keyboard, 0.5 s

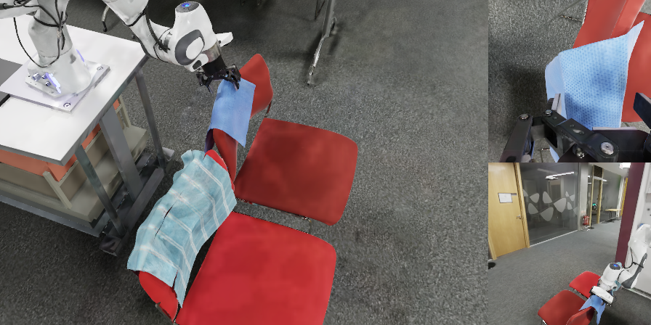R -63 950 1025, 29 96 3, 95 -28 -15, 88. Camera 1705, 0 80 60, 100 0 0

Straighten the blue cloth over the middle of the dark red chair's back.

> d3 f9 s1
